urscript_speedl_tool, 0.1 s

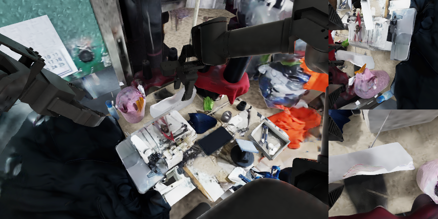R 75 583 473, -15 99 -8, -38 1 93, 70. L -175 331 225, 32 90 31, -70 0 72, 88. Camera 699, 0 83 55, 100 0 0

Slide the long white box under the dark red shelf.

speedl(in_tool([-0.018, -0.018, 0.003, -0.12, 0.04, 0.73]), a=5) # right
rq_move(53) # right
speedl(in_tool([0.000, 0.000, 0.000, 0.00, 0.00, 0.00]), a=5) # left
rq_move(16) # left
